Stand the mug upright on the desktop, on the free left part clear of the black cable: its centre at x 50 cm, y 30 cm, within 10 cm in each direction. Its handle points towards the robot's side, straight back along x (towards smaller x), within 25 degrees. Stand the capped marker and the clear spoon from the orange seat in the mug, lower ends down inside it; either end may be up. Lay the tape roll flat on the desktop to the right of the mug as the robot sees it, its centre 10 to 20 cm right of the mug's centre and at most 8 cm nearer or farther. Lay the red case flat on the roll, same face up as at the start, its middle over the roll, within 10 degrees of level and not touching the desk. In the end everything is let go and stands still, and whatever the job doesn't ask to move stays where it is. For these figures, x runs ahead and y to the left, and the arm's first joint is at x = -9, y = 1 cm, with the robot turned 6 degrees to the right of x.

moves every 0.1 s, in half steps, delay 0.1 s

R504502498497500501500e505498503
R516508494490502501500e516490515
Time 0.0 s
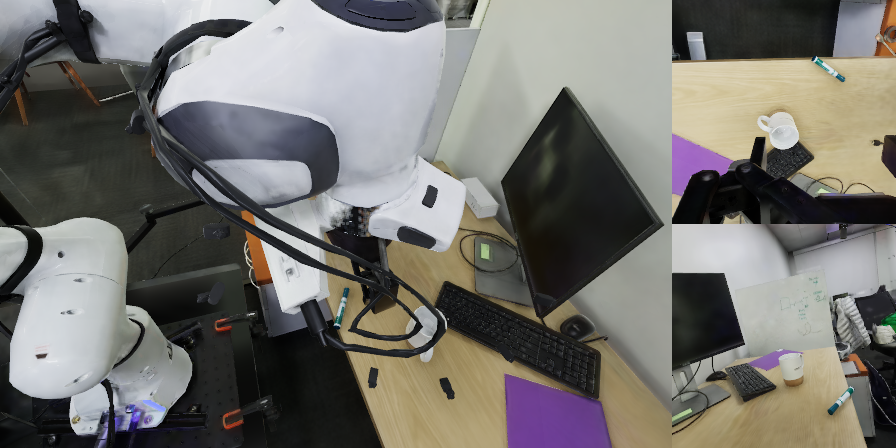C548 R516596317510598519463486592088e389533292

R534520489480504501500e537478531
R556532480469506504500e564468552
R583546476458506506500e596458568
R607564475450506508500e629454580
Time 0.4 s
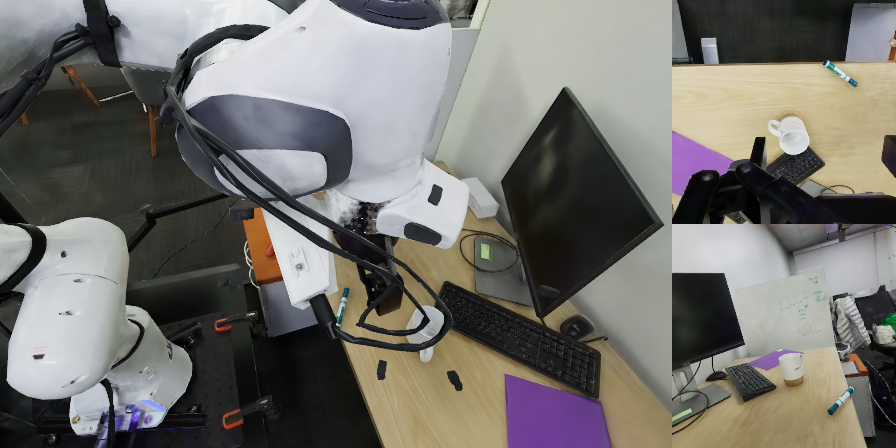C548 R518599315509599511464493593088e393531296

R626584480447502508500e662458585
R640608491447498511500e689468581
R645632505451492513500e711484572
R647656520458486513500e727504556
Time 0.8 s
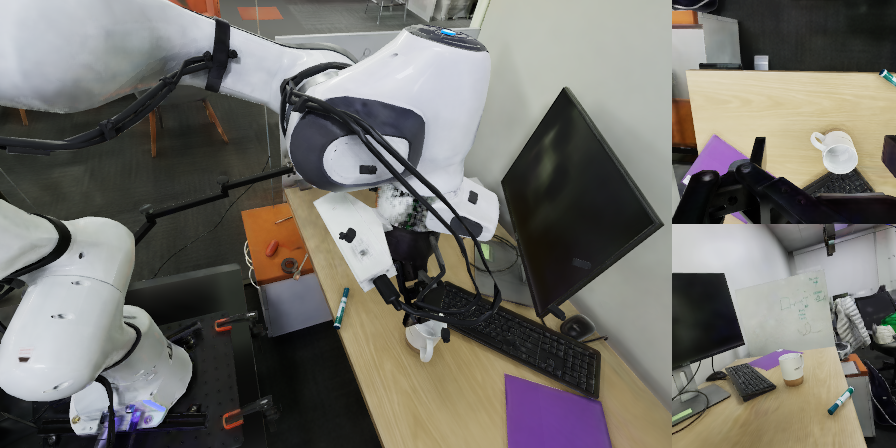C548 R533612313505599484464516592088e412526306

R644680540470482514500e734528537
R635698560481480514500e734550515
R623706578494478513500e727572493
R608706597506480509500e715590471
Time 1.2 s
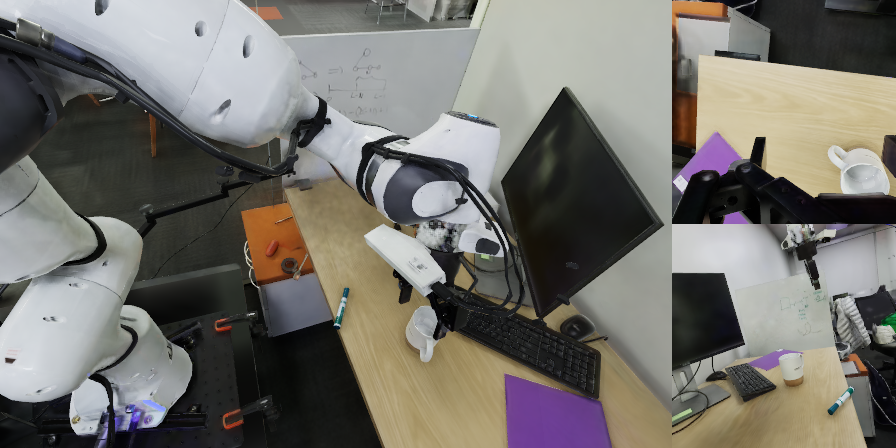C548 R551643321499594467451528582088e446530312

R595696615519482508500e695604451
R582678626528486504500e671612440
R574650632535490501500e647616434
R566622629539496499500e623614430
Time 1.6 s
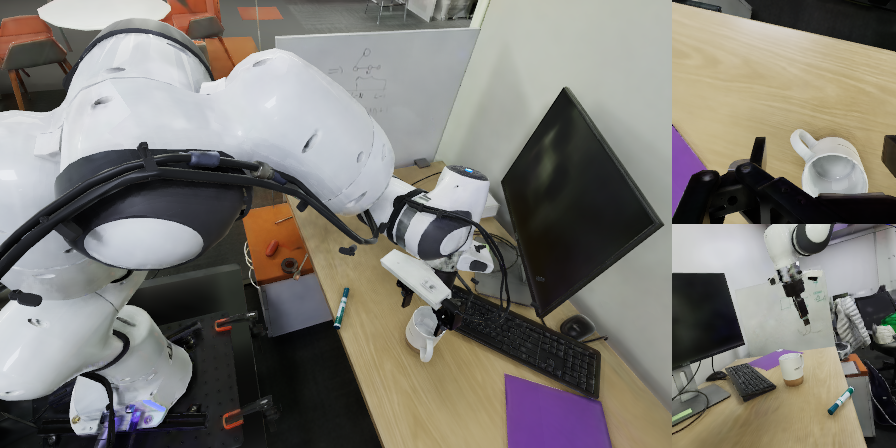C548 R559669336498597474442520579088e469541307

R561592619540500498500e597608432
R556564601537504495500e574594438
R548540580532504495500e553576449
R539522554522504495500e536554464
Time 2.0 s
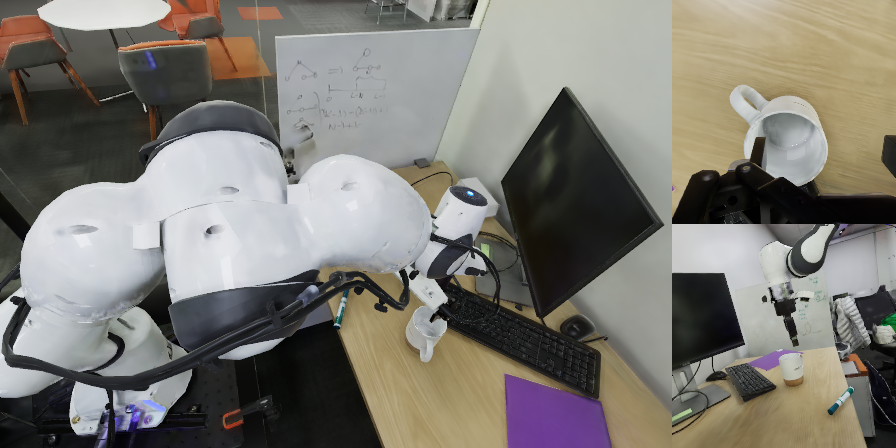C548 R566684354498600494441503581088e484556299

R530508531512504496500e520534477
R522500517508504496500
R516496508
R512494503
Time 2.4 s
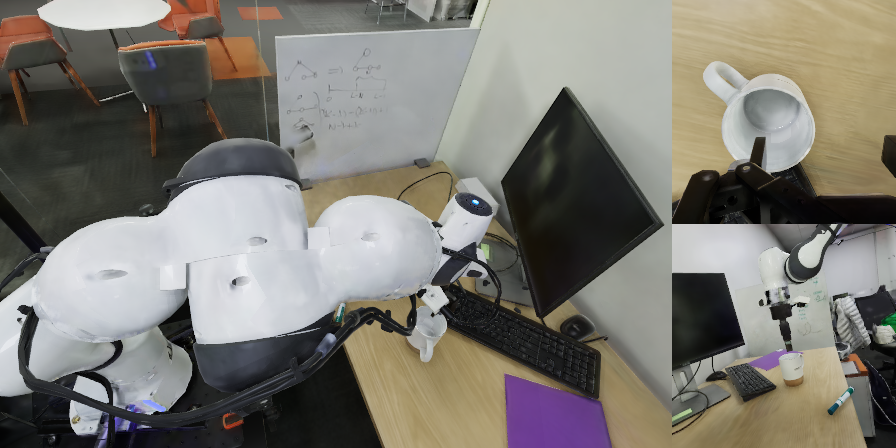C548 R568686358498600500442499581088e487561295

R512494500
R512496500
R509496501
R506498502
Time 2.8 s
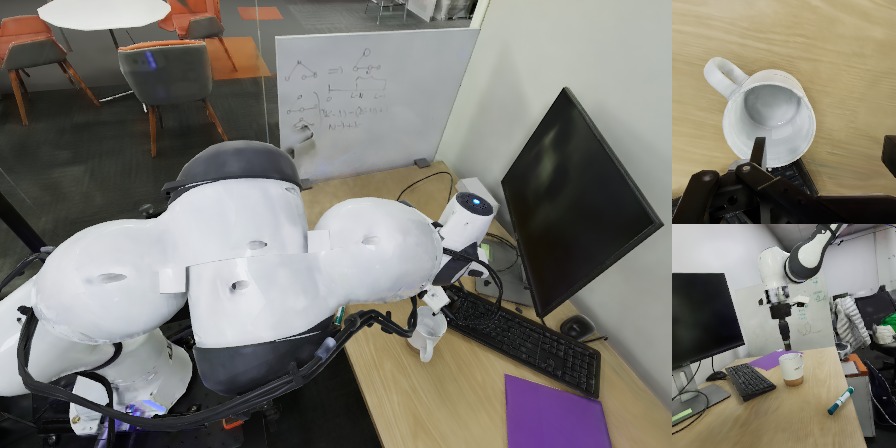C548 R569685358499600500443499582088e487561295

hold
hold
hold
hold
R500510500499500502460
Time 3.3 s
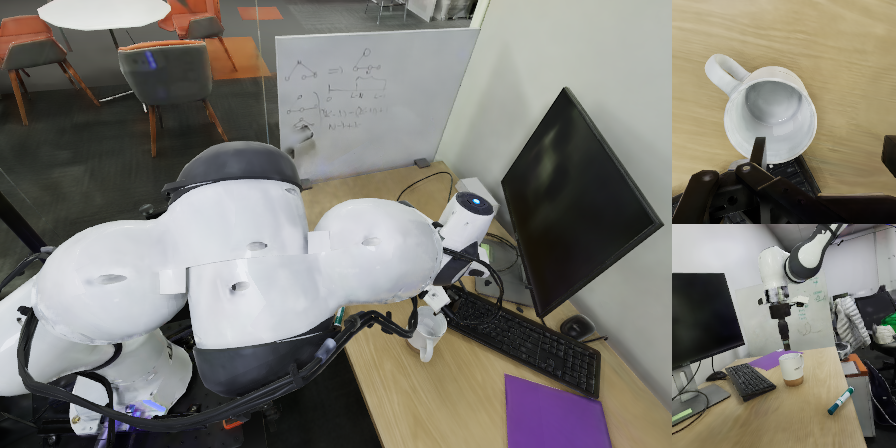C548 R570685358500600501443499582088e487562294

R500518500500500500460
R501538498498500499461
R501556498498500499472
R502566497497500501481
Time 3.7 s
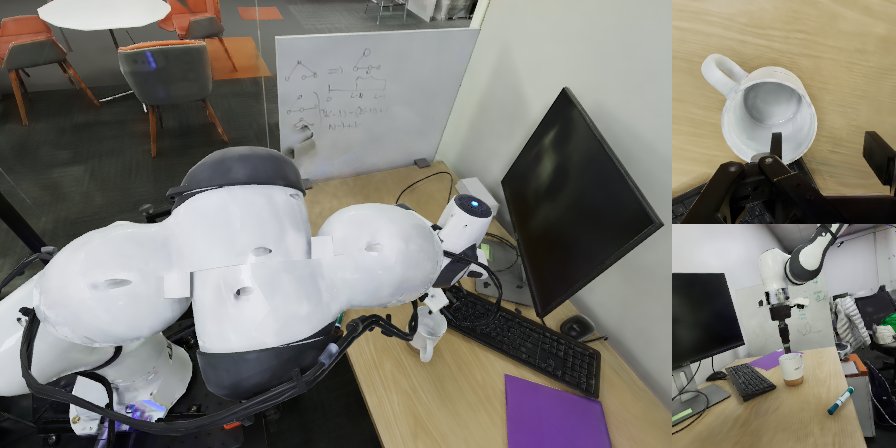C548 R569688358500600501443499582060e488563294

R503570499499500502491
R506560502
R508550503
R507534500
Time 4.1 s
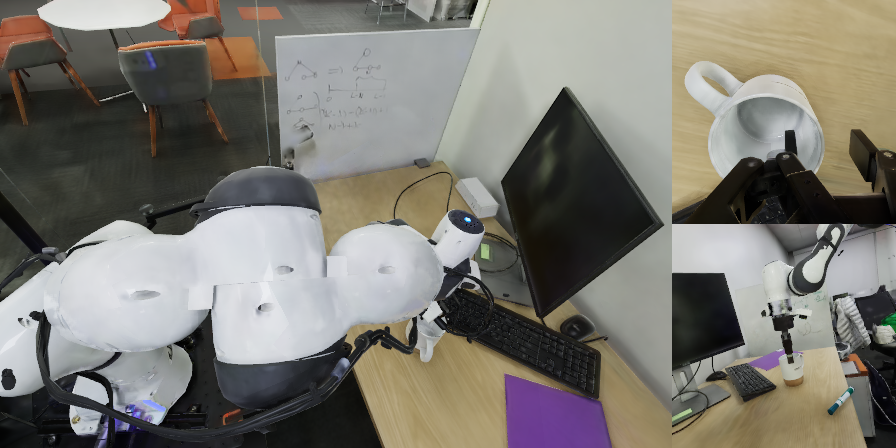C548 R569697358499600502443498582046e491568294

R507522500
R507512497
R507506497
R507504497
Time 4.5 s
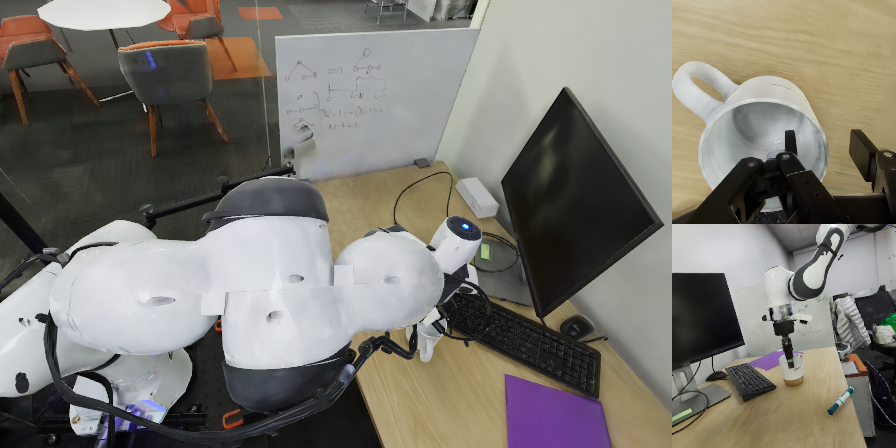C548 R569700359499600502443497582046e493571294

R505502496
R505502496
R502502497
hold
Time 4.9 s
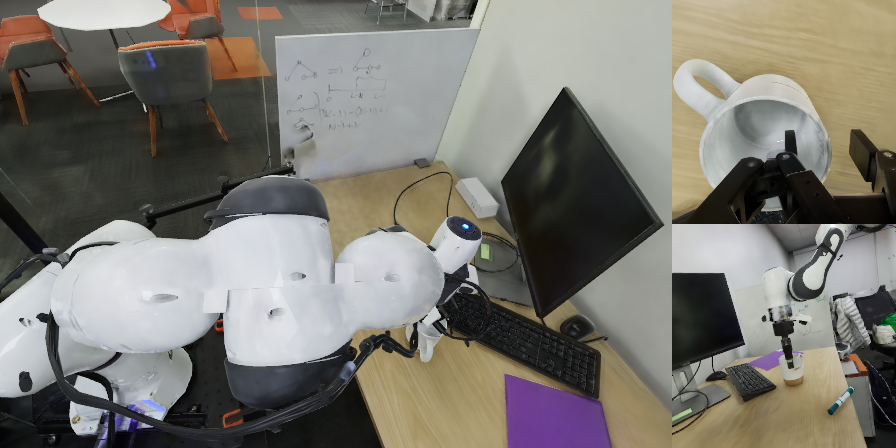C548 R570701358499600501443498582046e493571295

hold
R499496497
R499496497
R498494496
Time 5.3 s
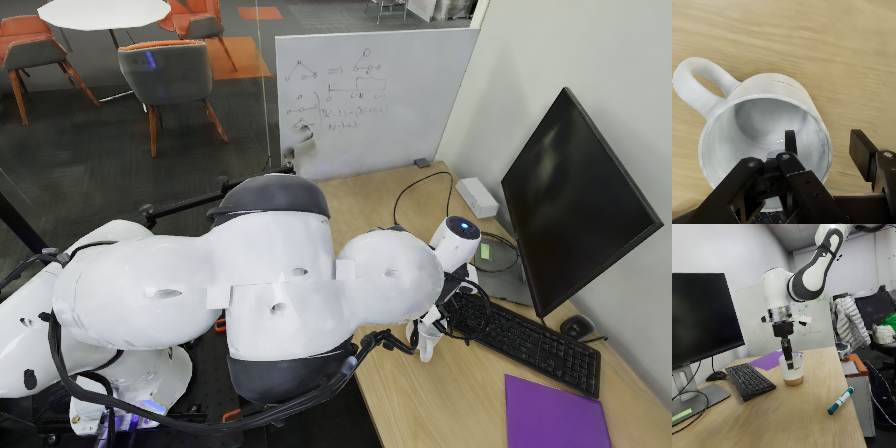C548 R570701358500600501443499582046e493571296

R498496496
R497496498
R497496498
R496498499
R496498499
R494500498
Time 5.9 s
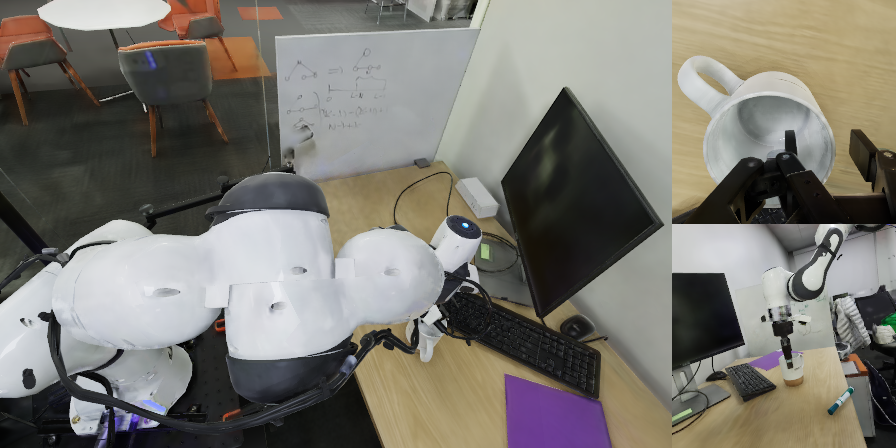C548 R570701358500600500443500582046e493571296

R494500498
R494500498
R496500499
hold
hold
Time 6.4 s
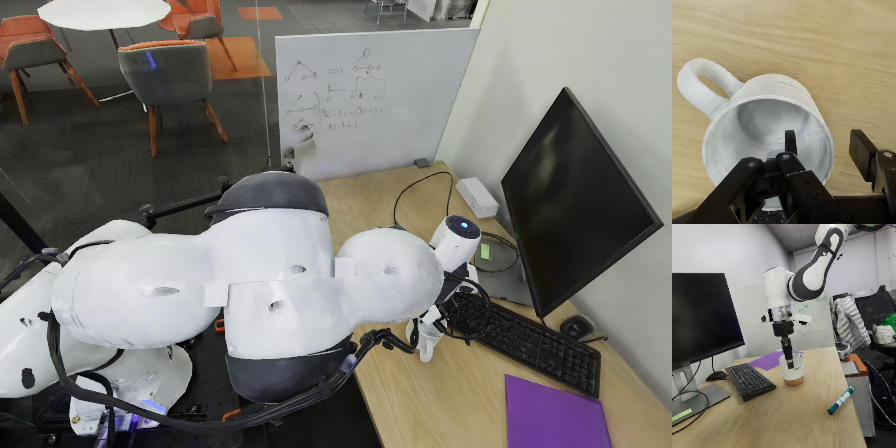C548 R570701358500600500442500582046e493570296

hold
hold
R500500500500500500460
R500498500500500500460
R500500500500500500460
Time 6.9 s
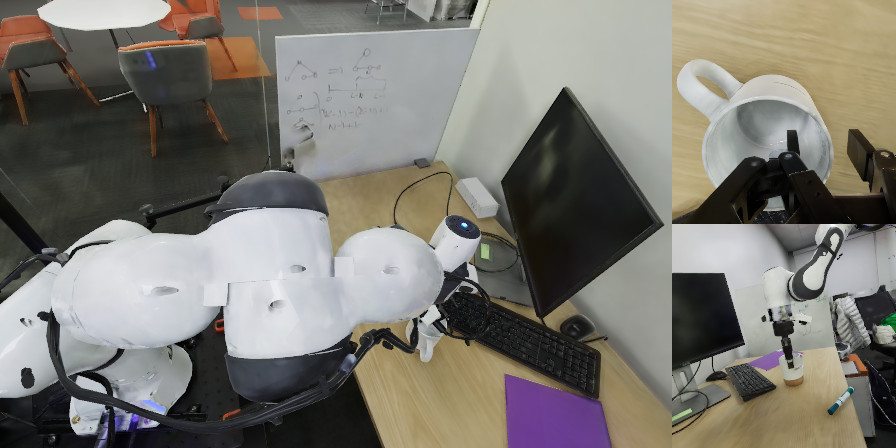C548 R570701358499600500443500582038e493570296

R500500500500500500467
R500500500500500500477
R500500500500500500487
R499500502500500500493
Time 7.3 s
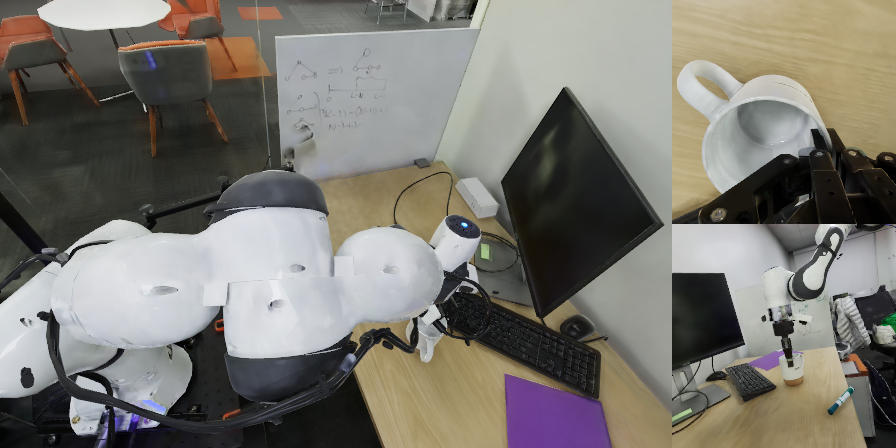C548 R570701358500600500443500582007e493570296

R499502502500500500493
R499502502500500500493
R499492502
R499484502
R499470502
R499456504
R497446512500504500493
R494438520498508499494
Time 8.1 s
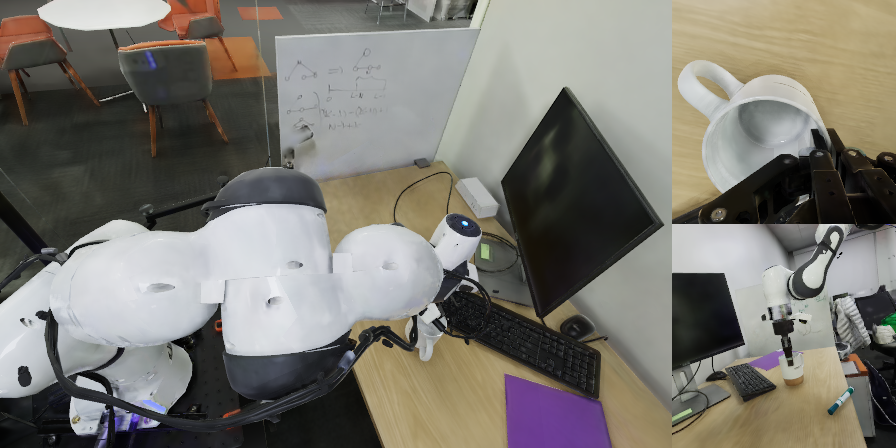C548 R569699359499600501443499582007e492569296

R474440557498522499493
R457444591497534501494
R438456631496546502494
R427464655494552501494
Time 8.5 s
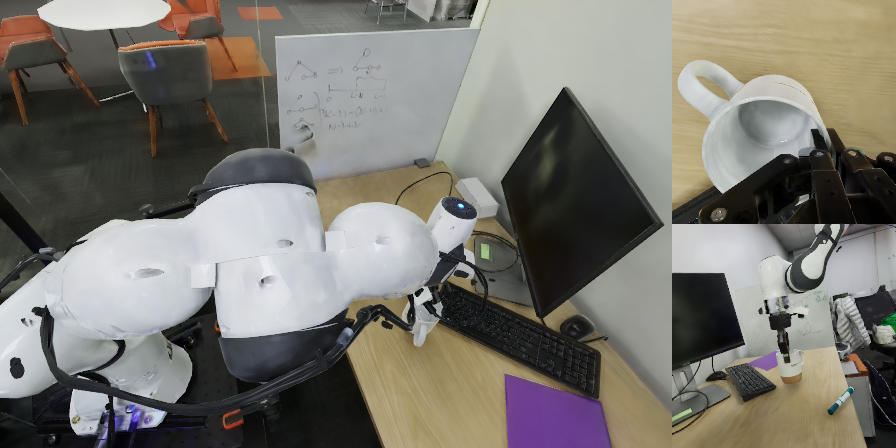C548 R566693368500600502454498589007e490565300

R425470666494554501494
R426472664493556500494
R431476656493558500494
R439480651493558500494
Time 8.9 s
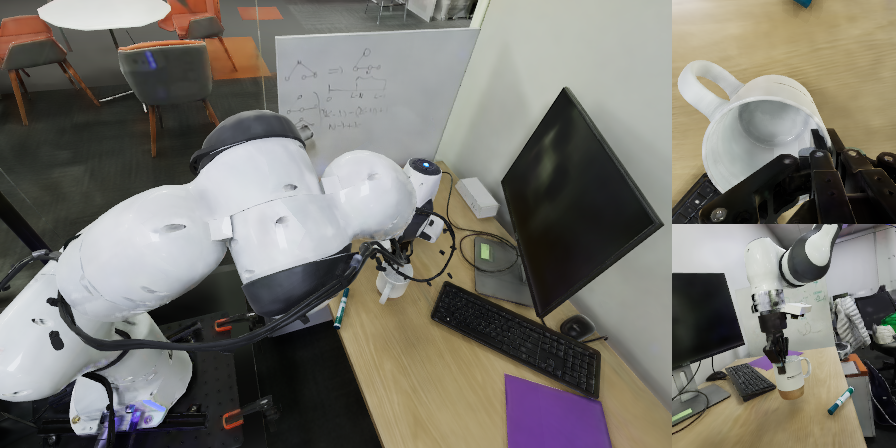C548 R550691398499600503483497599007e489563316

R447482647494558498494
R449486643494556498494
R453490637496554499494
R454496632496550502494
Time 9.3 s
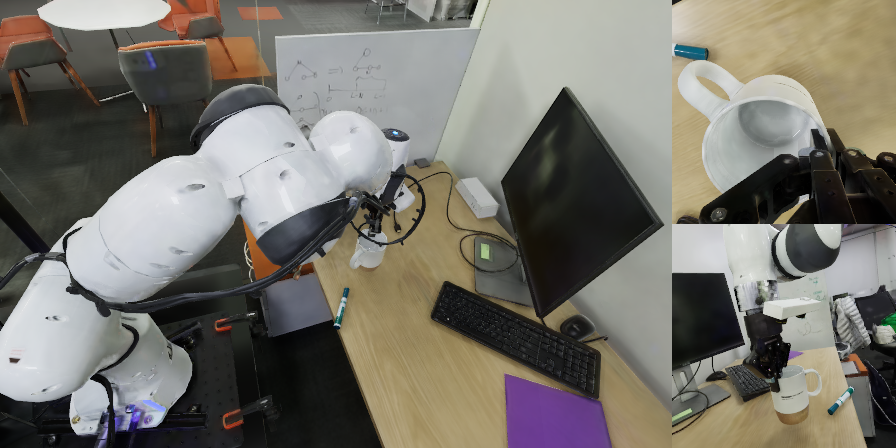C548 R540689419500600502509498600007e487564329

R464506613496544502494
R471518598498540503494
R487528571498532503494
R496534550497524505494
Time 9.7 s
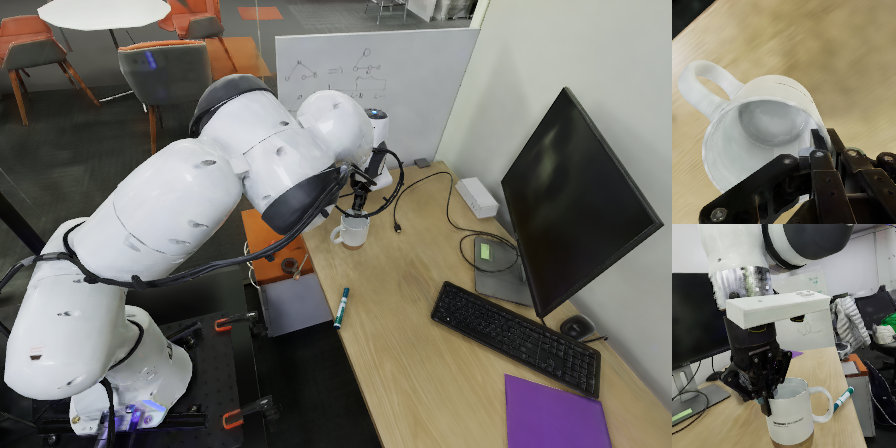C548 R531688436502600502530498595007e484566340

R505538529497516505494
R508538520497512505494
R510542514497510505494
R508544513496508502494
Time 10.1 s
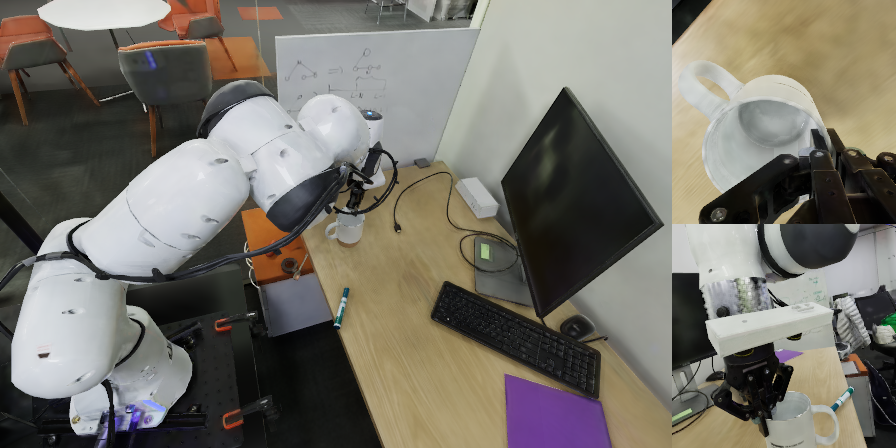C548 R530693440501600501538498593007e484570345

R510544511
R510544511
R511536512
R513528513
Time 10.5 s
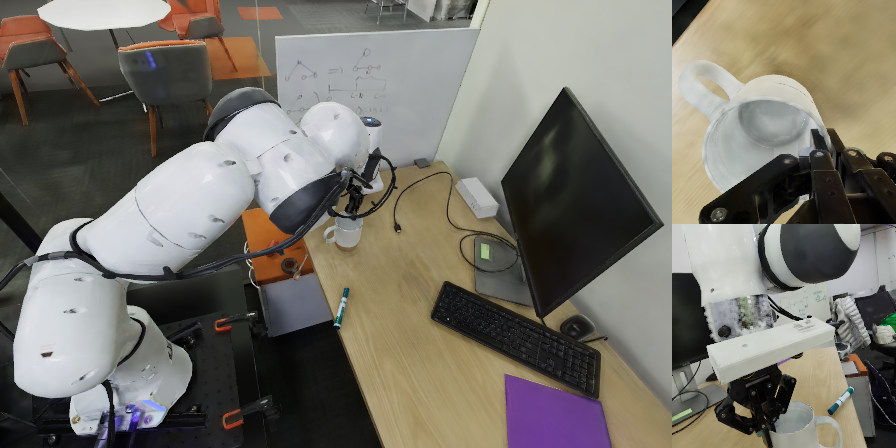C548 R529698440500600500540500592007e485573347

R516520513
R516514513
R514512512
R514510512
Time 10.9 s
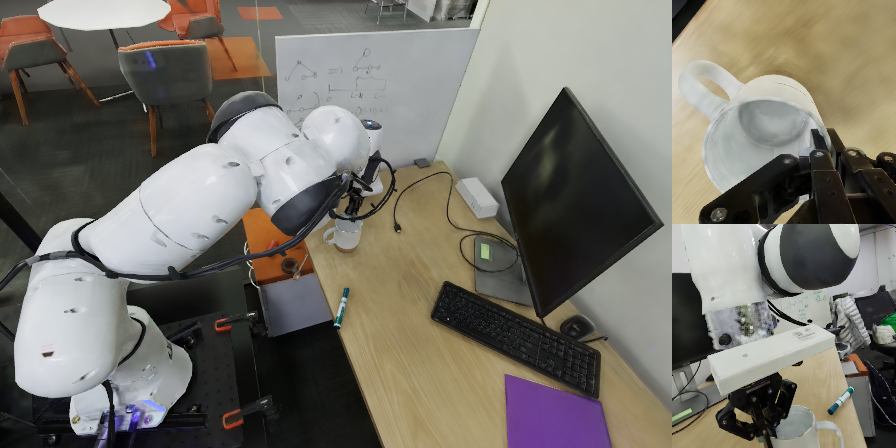C548 R529700440499600500541501591007e486575347

R512510510
R511510509
R506508506
R502504504
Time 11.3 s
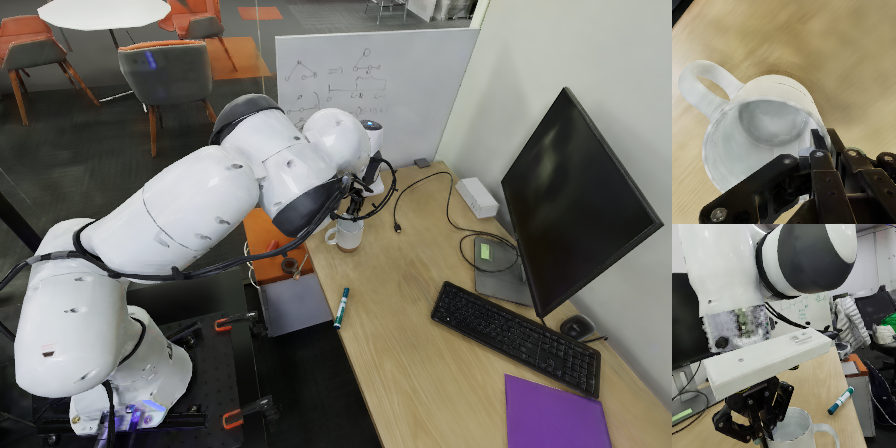C548 R531700441500600500540500591007e486576348

R501504503
R501504503
hold
hold
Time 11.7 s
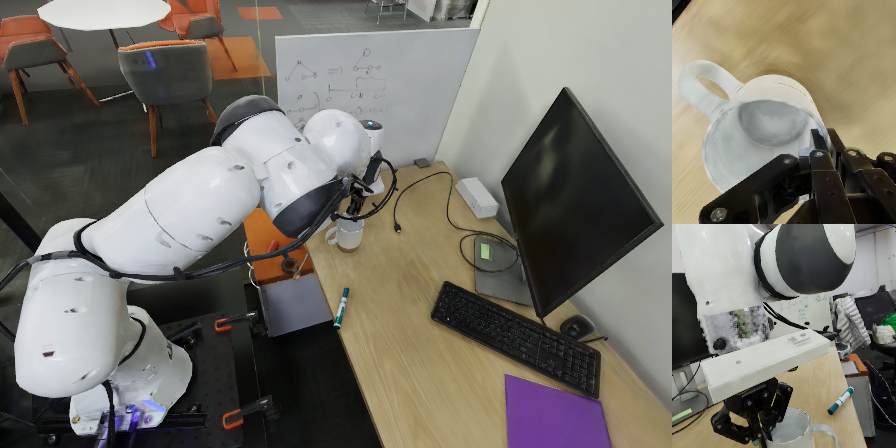C548 R531701441500600499540500591007e486577348

hold
hold
hold
R500502500502498501520
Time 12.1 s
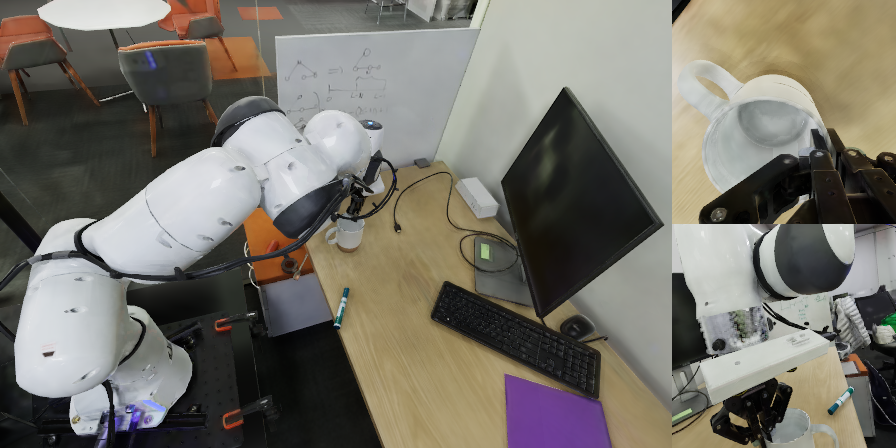C548 R531701442500600499540501591007e486577348

R500502500502498501520
R498502499502500501519
R495500497502500501509
R495498497
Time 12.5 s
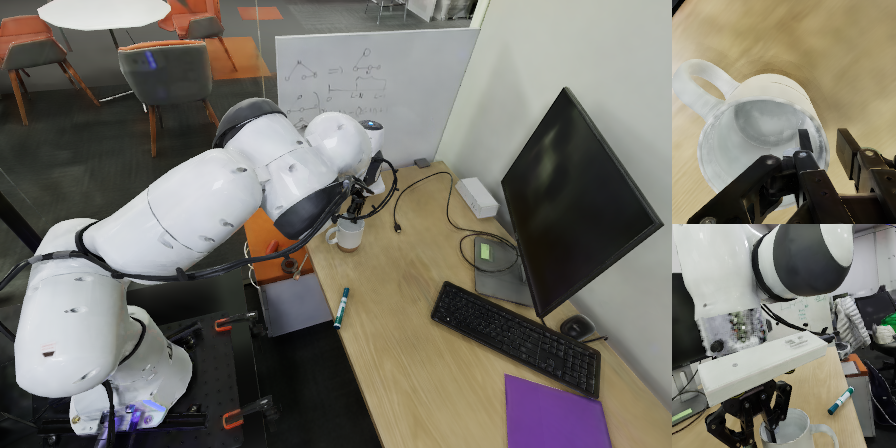C548 R531701442500600500540500591027e486578348

R496496495
R494496494
R494498494
R494498494
R494498494
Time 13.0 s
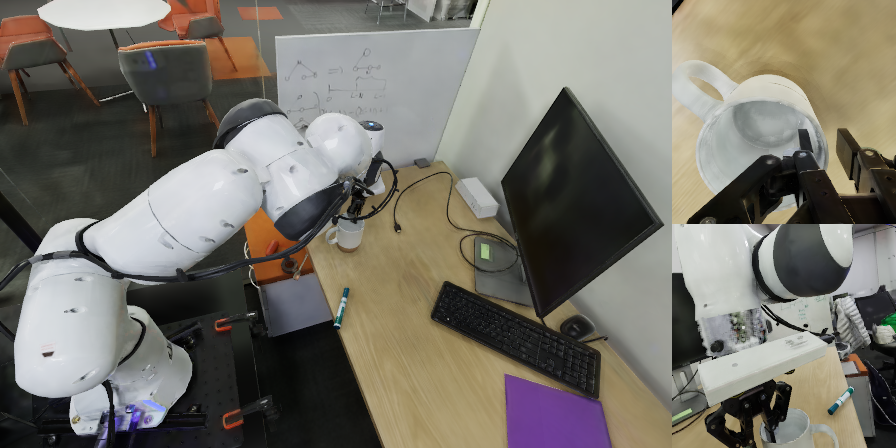C548 R531701442500600500541499591026e487578348

R496496495
R498494496
R499494494
R501494496
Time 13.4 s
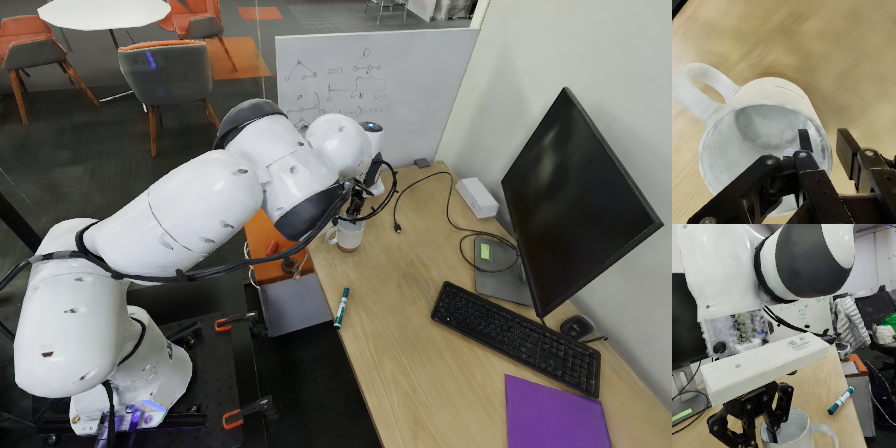C548 R531702442500600501540500591026e487578348

R501494496
R499496497
hold
hold
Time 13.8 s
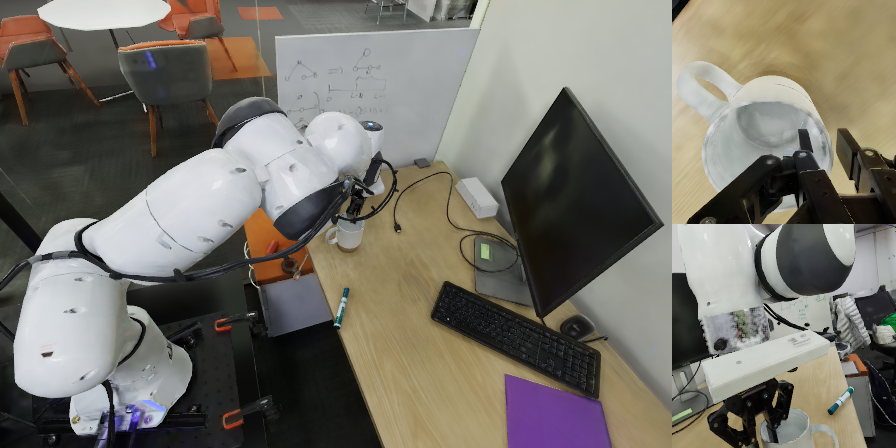C548 R531701442500600500540500592026e487577347

hold
hold
hold
R502490501499500502540
R502480501499500502540
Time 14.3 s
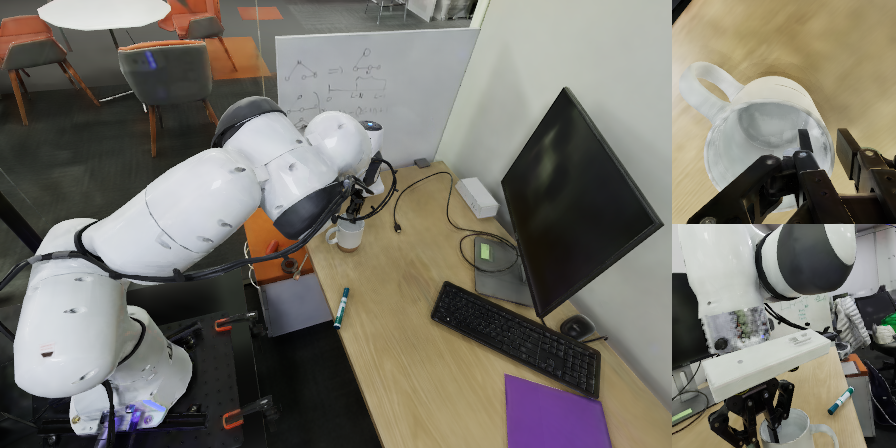C548 R531701442500600500540500592028e486577347

R500456500500500500540
R498434499500498500540
R483426493498496499534
R468424486496492499525
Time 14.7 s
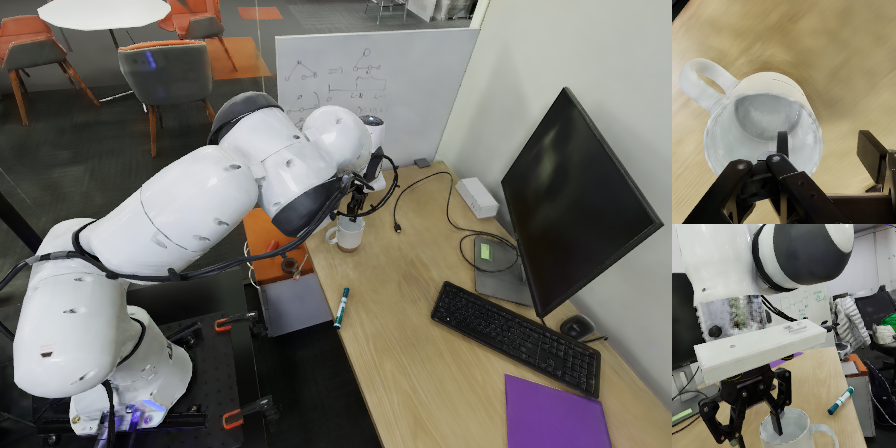C548 R532694443502600502540497592066e485573346

R433442475494486498516
R402460467492482497507
R366496453492474495500
R344524443491468492500
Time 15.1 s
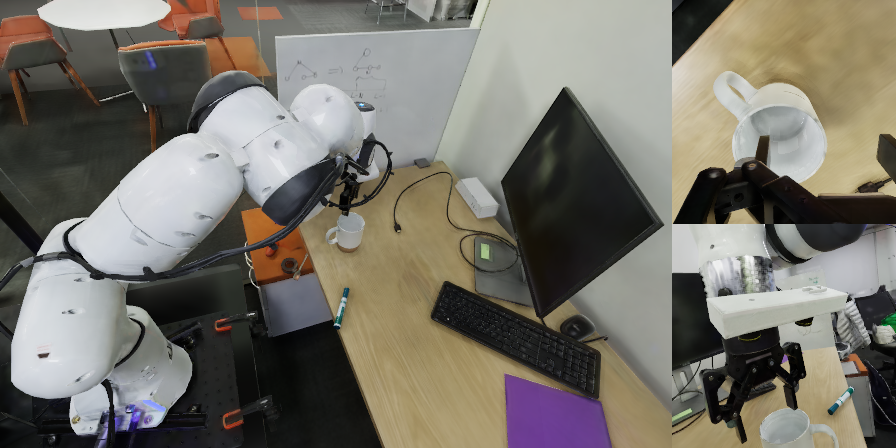C548 R520688441502600500533499595082e481565344

R341558439495466489500
R346578439499466490500
R358596450505468492500
R369608459508468496500
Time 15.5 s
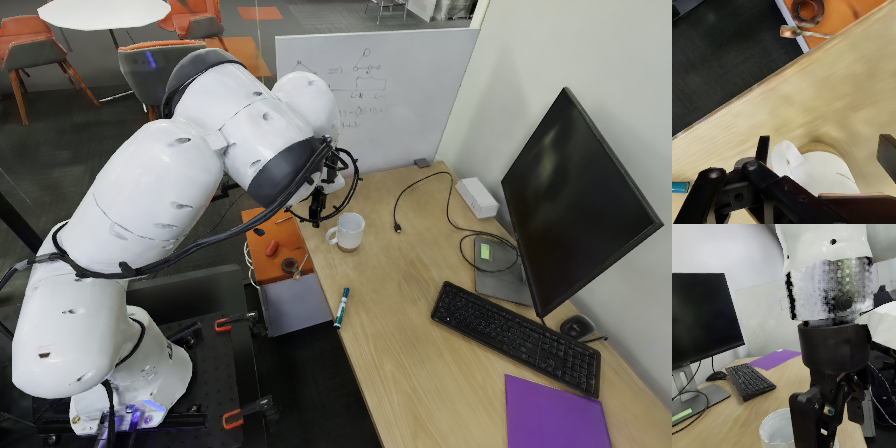C548 R499697433505600499517500599082e478559344

R379616476508470496500
R385624494508472498500
R397634514506478499500
R408646531506482499500
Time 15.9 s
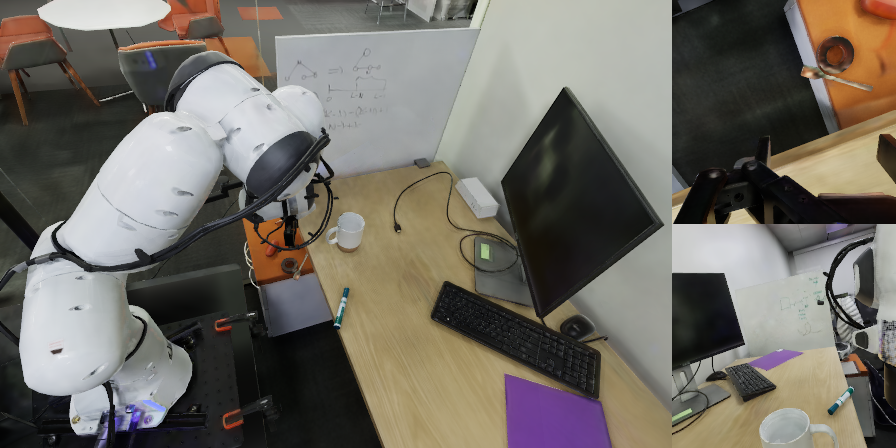C548 R480714426506600502501497600082e476563350

R434656550505490496500
R455666569505496492500
R479664582506502487500
R494664589507506486500
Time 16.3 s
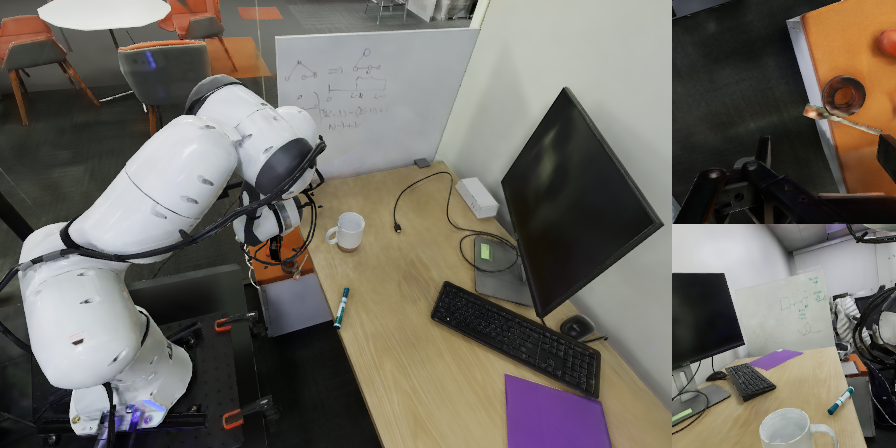C548 R469733427508600503496498600082e474575362

R505650587505508484500
R512638580505510484500
R515614568504508483500
R519596555503506485500
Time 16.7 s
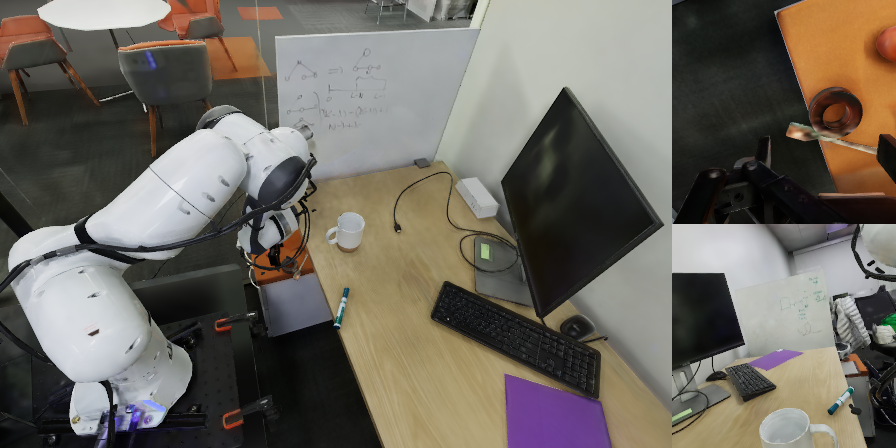C548 R468751435513599504500496600082e471592372

R516572544502504487500
R515554536500504488500
R511540527501502491500
R507530522501502491500
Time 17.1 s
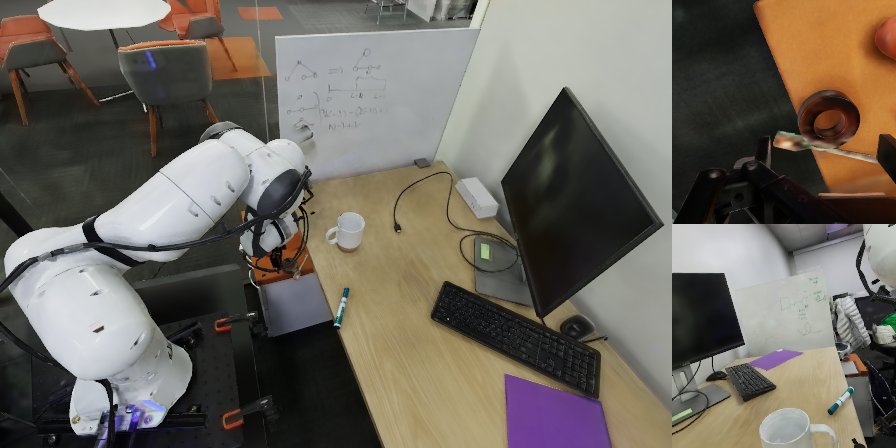C548 R470759439516599504502496600082e469601375

R503524517500500493500
R503522514500500493500
R501522513500500493500
R501522513500500493500
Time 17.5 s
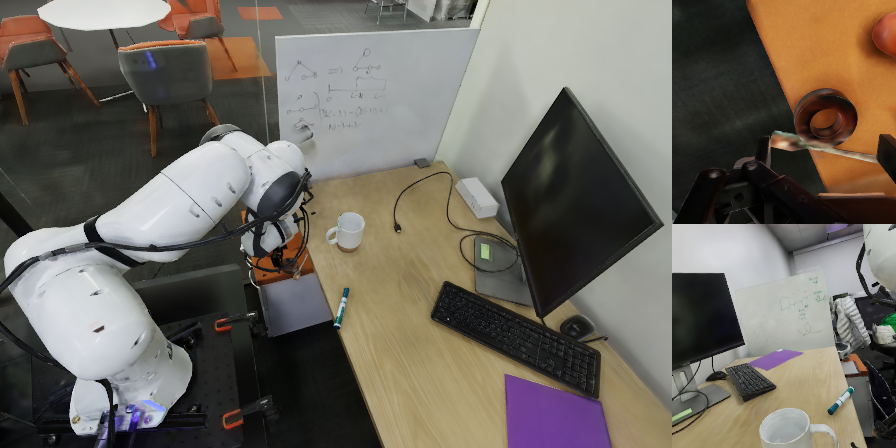C548 R470760440517598504502496600082e469602375

R498520511
R497516508
R499508504
R503502502
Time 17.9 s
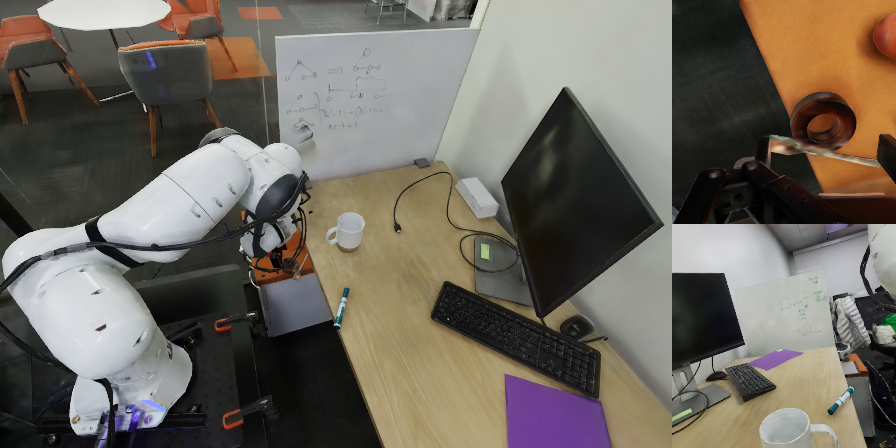C548 R470763442520598504502496600082e467605376

R504496501
R503496499
R501496496
R501496496
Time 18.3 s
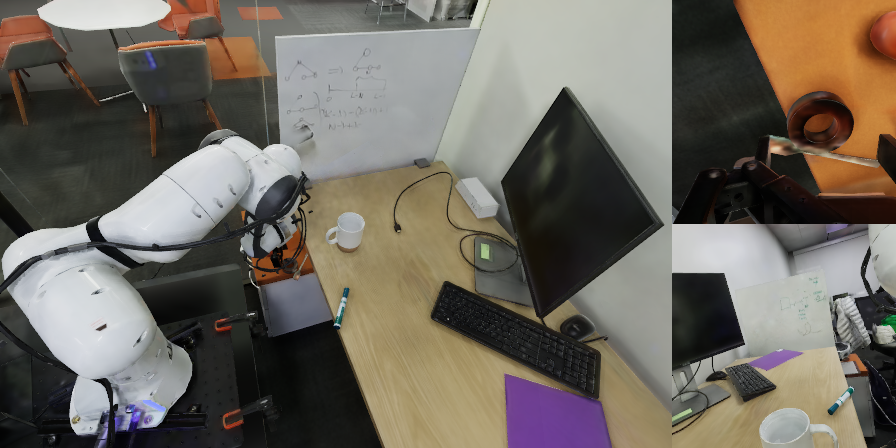C548 R471763442520598504502495600082e467606376

R499496494
R499496494
R499496494
R498496496
R496496495
R495496497
R497496498
R497494501
R499494502
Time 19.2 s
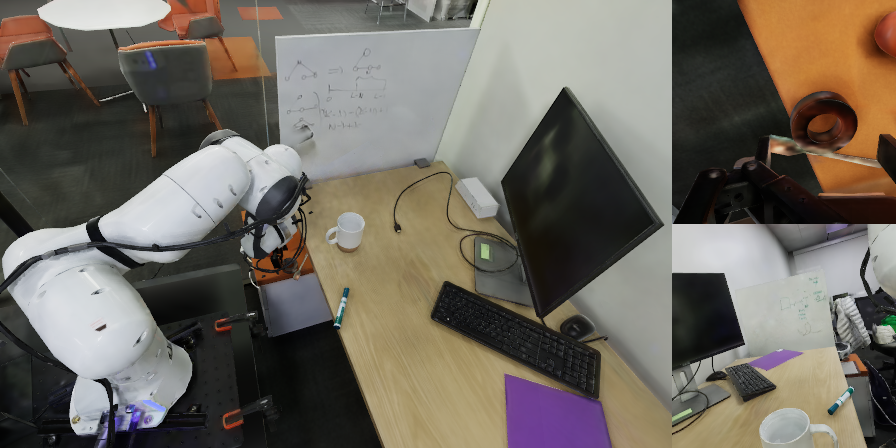C548 R470763441520598504502496600082e467606376

R499494502
R500496500
hold
hold
hold
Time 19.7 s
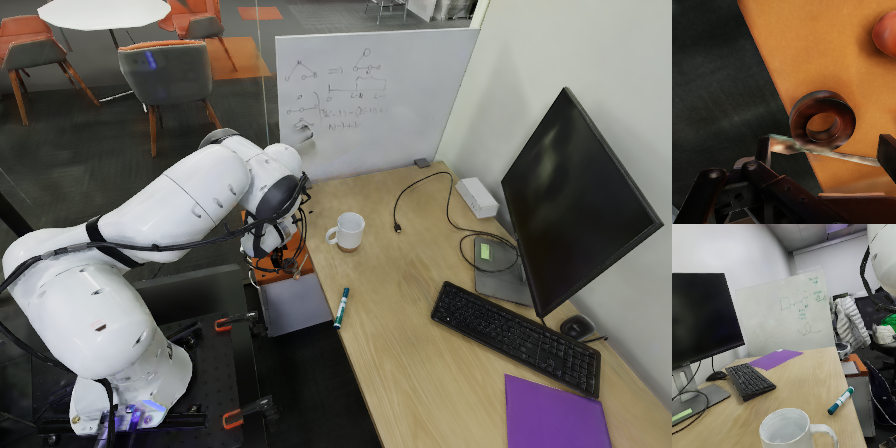C548 R470762441520598504502496600082e468605376

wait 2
R502508504498500499500
R504516508499502497500
R512538515497504493500
R519558522495506489500
R522574524493506488500
R520586525494506491500
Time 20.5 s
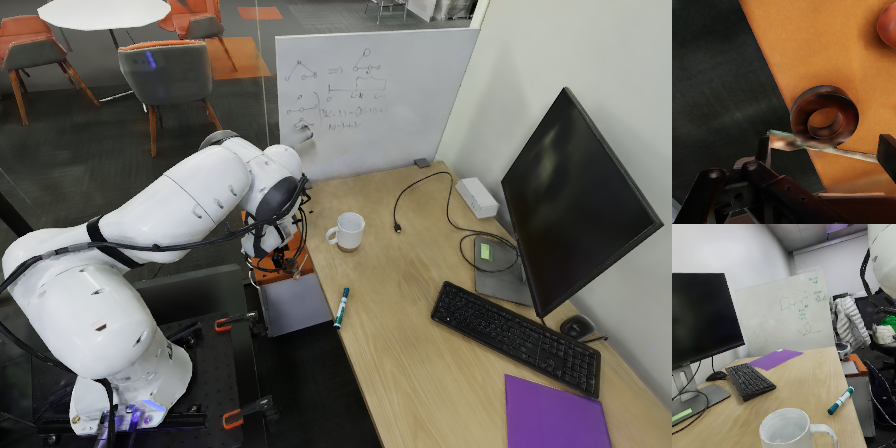C548 R472764442522597502503497600082e467607376

R515582522494504494500
R513576516
R513562513
R511550512
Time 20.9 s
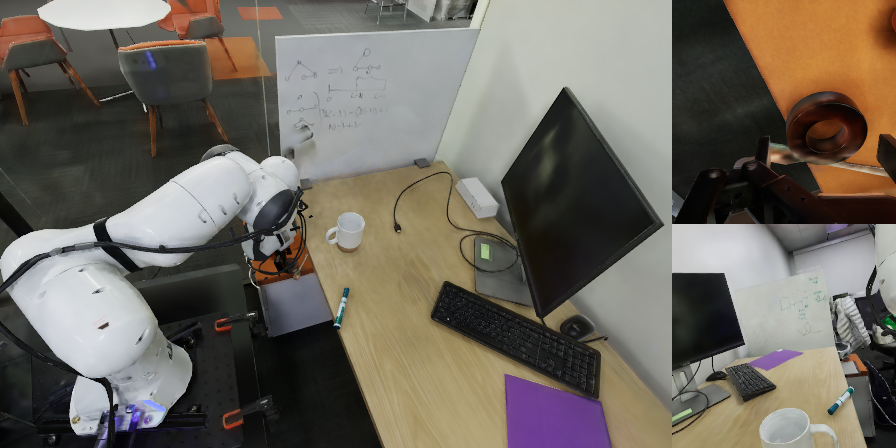C548 R475773443525597500505499600082e465616377

R508536510
R503528509
R502522508
R500520507
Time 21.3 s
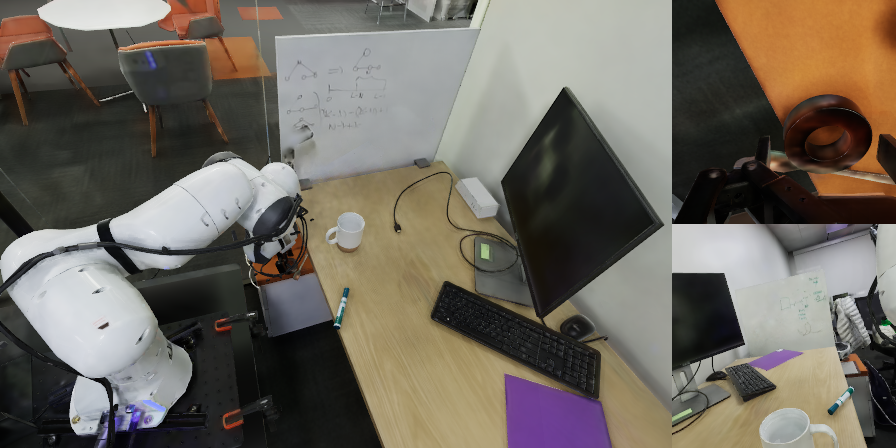C548 R476775444525597501505498600082e465619377

R499520504
R498522503
R498520503
R498514503
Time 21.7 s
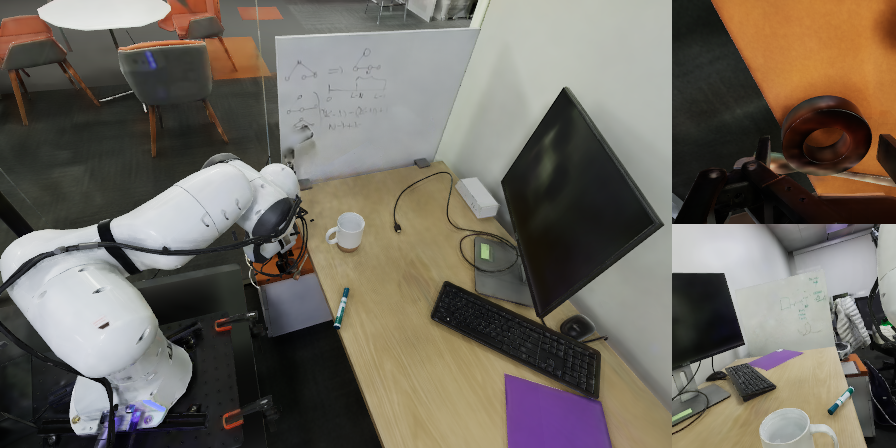C548 R475776444525597499505499600082e464621377

R501508503
R503502502
R504498501
R503496499
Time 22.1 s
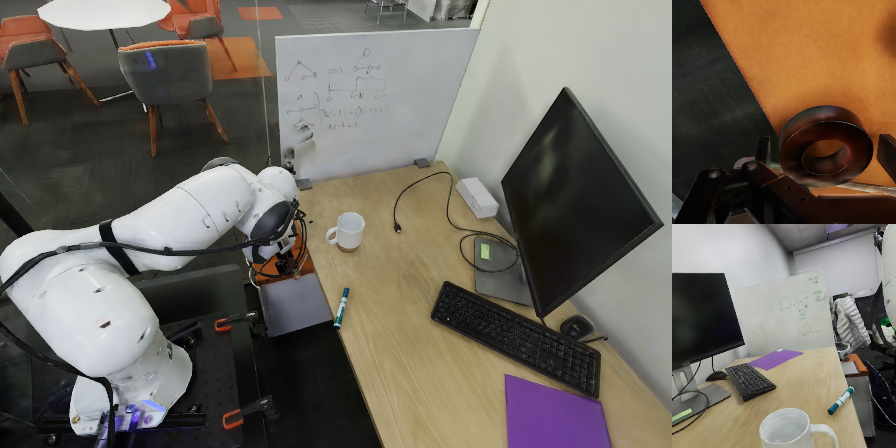C548 R475778445526597499505499600082e463623377

R501496498
R499496497
R499496497
R499496497
R499496497
R499496497
R499496497
R499496497
R499496497
R499496497
R499496497
R499496497
R499496497
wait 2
